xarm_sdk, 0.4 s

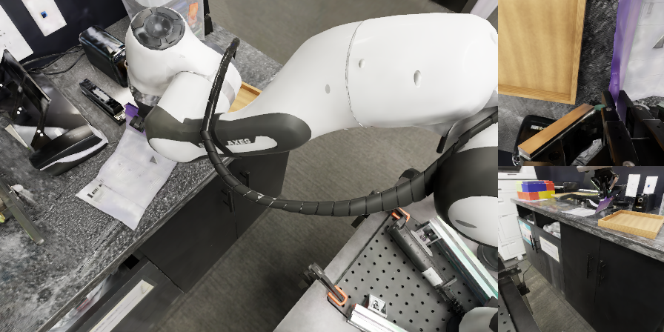R 823 196 106, 40 3 -92, -31 94 -11, 7. Camera 334 364 715, 35 -34 -87, -70 -72 0
arm.set_servo_cartesian([822.7, 196.4, 105.6, -173.4, 22.7, -159.3])
arm.set_gripper_position(76)

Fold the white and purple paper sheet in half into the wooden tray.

arm.set_servo_cartesian([818.5, 195.3, 110.1, -173.4, 22.3, -159.6])
arm.set_gripper_position(0)
